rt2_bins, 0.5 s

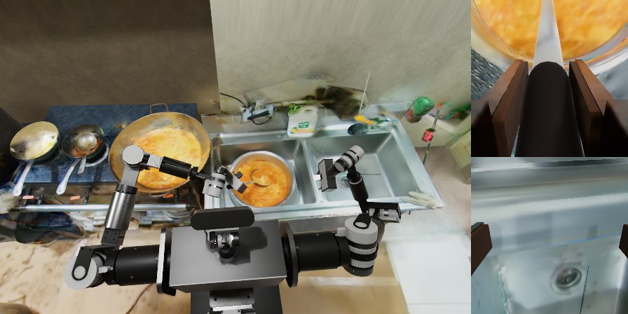R 394 -482 52, 24 -1 -97, 97 -5 24, 74. L 395 -59 80, 22 -25 -94, -74 -67 1, 22. Camera -163 -29 1255, 52 -2 -85, -7 -100 -2

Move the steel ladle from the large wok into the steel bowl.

0 128 128 128 128 128 128 0 107 152 71 137 137 129 255
